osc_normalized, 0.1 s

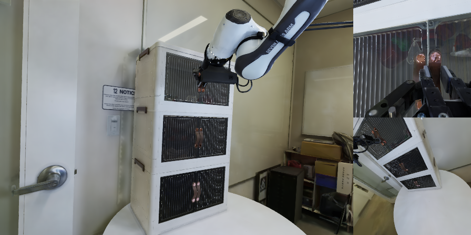R 735 15 673, 81 -39 -43, 44 90 1, 20. Camera 136 565 532, 82 -57 -3, -57 -82 5

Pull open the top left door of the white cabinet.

[-0.027, 0.002, 0.000, 0.000, 0.000, 0.000, 1.00]
